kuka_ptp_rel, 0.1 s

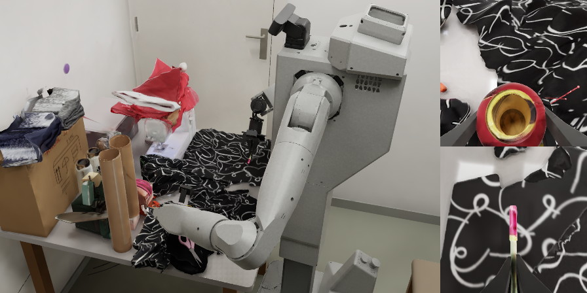R joints 1 -71 40 121 -5 -17 49, 303 -209 78, -5 53 -85, 99 13 2, 5. L joints 3 65 -36 -103 21 -1 53, 395 239 70, 1 -76 -64, -100 -1 -1, 51. Camera -239 1476 1323, 31 -76 -56, -93 -38 0

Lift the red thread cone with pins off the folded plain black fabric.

R: PTP_REL {A1 1.90, A2 -2.66, A3 -0.36, A4 0.02, A5 -2.36, A6 1.29, A7 -2.77}
R: GRIP(0.0)
L: GRIP(11.0)
